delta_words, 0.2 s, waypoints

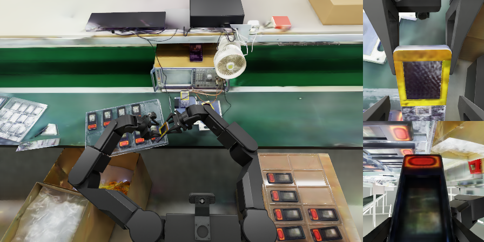R -101 964 615, -85 48 -21, 24 0 -97, 53. L -145 960 602, 74 64 18, 23 0 -97, 64. Camera 1860, -2 83 56, 100 3 0

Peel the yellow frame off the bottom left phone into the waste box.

R right 0 close 12 L right 5 down 4 away 2 tipaway 0
